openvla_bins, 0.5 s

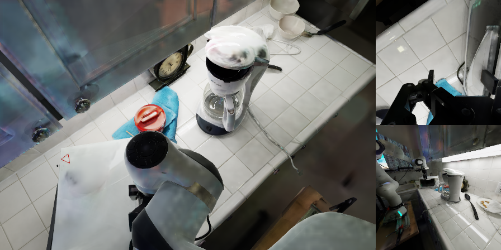R -76 197 704, -3 47 88, -99 11 -9, 80. Camera 907, -1 -46 -89

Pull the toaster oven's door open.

153 130 137 125 110 137 232
